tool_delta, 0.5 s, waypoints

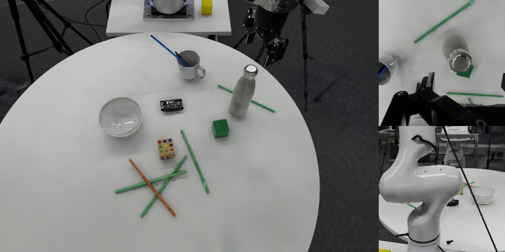R 185 516 484, -1 100 0, 43 1 -90, 88. Camera 828, -1 89 45, 100 1 0

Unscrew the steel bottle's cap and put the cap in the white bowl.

R499500571500500500476
